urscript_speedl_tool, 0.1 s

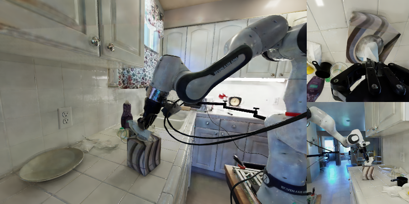R -41 224 535, -31 94 17, -48 0 -88, 5. Camera 383, 0 16 99, 100 -3 0

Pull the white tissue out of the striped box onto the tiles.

speedl(in_tool([-0.050, 0.002, -0.133, 0.00, 0.00, 0.00]), a=5)
rq_move(255)
